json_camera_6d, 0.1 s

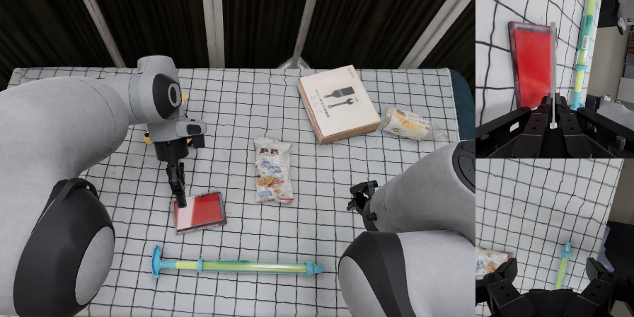R 225 135 595, -2 38 92, 17 91 -37, 85. L -137 99 785, 12 95 28, 11 26 -96, 3. Camera 823, 1 -38 -93
{"right": {"position": [0.225, 0.135, 0.595], "rotation": [0.985, -0.152, 0.079, 0.170, 0.912, -0.374], "gripper": 0.085}, "left": {"position": [-0.137, 0.099, 0.785], "rotation": [0.986, -0.150, 0.076, 0.115, 0.264, -0.958], "gripper": 0.003}}

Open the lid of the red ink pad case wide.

{"right": {"position": [0.226, 0.135, 0.595], "rotation": [0.985, -0.151, 0.079, 0.170, 0.912, -0.374], "gripper": 0.085}, "left": {"position": [-0.136, 0.097, 0.786], "rotation": [0.985, -0.158, 0.072, 0.112, 0.259, -0.959], "gripper": 0.000}}
